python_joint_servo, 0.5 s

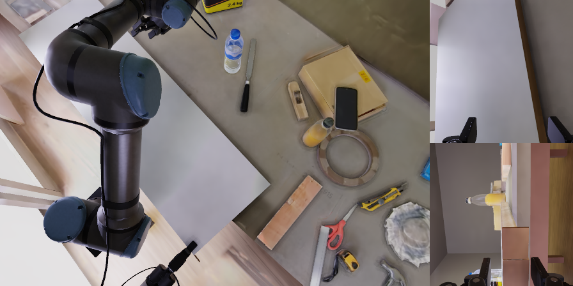R joints 42 -132 -134 -96 43 271, 157 12 12, 100 -4 0, 0 1 -100, 45. L joints -62 -134 -73 -83 134 -48, 576 661 94, -51 52 -69, 71 -19 -68, 74. Camera 244 -3 981, 22 19 -96, 67 -75 0
right.servo_j([0.741, -2.301, -2.339, -1.673, 0.753, 4.734])
right.gripper.move(0.045)
left.servo_j([-1.088, -2.338, -1.267, -1.445, 2.333, -0.832])
left.gripper.move(0.074)

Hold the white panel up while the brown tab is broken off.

right.servo_j([0.739, -2.304, -2.336, -1.679, 0.752, 4.740])
right.gripper.move(0.000)
left.gripper.move(0.075)
